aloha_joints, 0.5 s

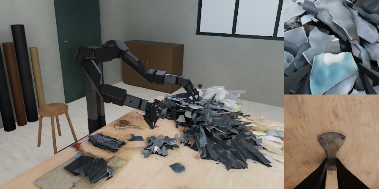R joints -55 14 60 -40 -35 52 58, 547 -118 12, 5 17 -98, 97 -25 1, 17. L joints 52 -15 -1 34 21 -14 -51, 697 300 103, 62 -19 -76, -6 -98 20, 88. Camera 1361 -1484 835, -52 78 -34, 83 55 0
[0.905, -0.254, -0.015, 0.601, 0.365, -0.252, -0.887, 0.88, -0.965, 0.243, 1.041, -0.707, -0.610, 0.910, 1.007, 0.17]

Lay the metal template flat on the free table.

[0.923, -0.249, -0.015, 0.597, 0.364, -0.244, -0.915, 0.83, -0.967, 0.283, 1.004, -0.818, -0.714, 0.900, 1.154, 0.11]
